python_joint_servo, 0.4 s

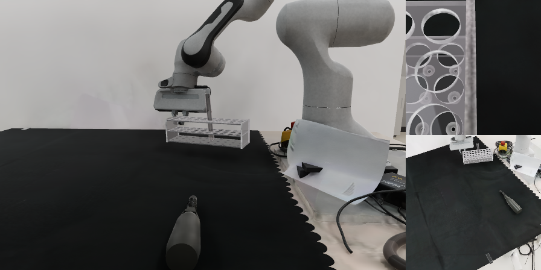R joints 83 -41 -127 -134 -26 146 -49, 401 -265 95, 10 34 -94, 94 -35 -3, 5. Camera 255 797 272, 6 -98 -21, -100 -6 0
arm.servo_j([1.448, -0.719, -2.212, -2.331, -0.458, 2.554, -0.853])
arm.gripper.move(0.005)

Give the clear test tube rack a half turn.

arm.servo_j([1.554, -0.840, -2.179, -2.222, -0.582, 2.381, -1.061])
arm.gripper.move(0.000)
